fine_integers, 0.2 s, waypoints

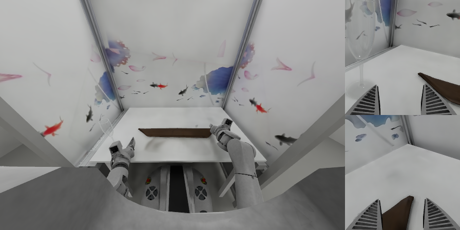R 341 -312 69, 83 -25 -50, -43 -86 -29, 78. L 205 335 70, 90 31 -29, 36 -92 15, 79. Base. Camera -237 23 577, 83 0 -55, 0 -100 -1
34134,-31241,6948,-25682,8360,-15595,7770,20529,33472,7028,-23776,-5893,-18025,7949,0,0,0

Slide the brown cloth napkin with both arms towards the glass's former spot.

34131,-31248,6961,-25703,8358,-15573,8006,22147,32465,7056,-24151,-6186,-17655,8036,-18,26,4
